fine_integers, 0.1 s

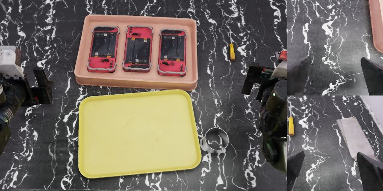R 352 -339 91, 92 -33 -23, -30 -94 16, 90. L 351 290 54, 90 -7 -42, -5 -100 7, 90. Camera -6 -7 710, 44 0 -90, 1 -100 0
35157,-33902,9104,22292,-2107,17226,8977,35098,29038,5415,25799,-39,16396,9020

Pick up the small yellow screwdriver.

37365,-32818,10103,23327,-1549,16550,8977,36175,27516,10717,25908,52,16269,9020
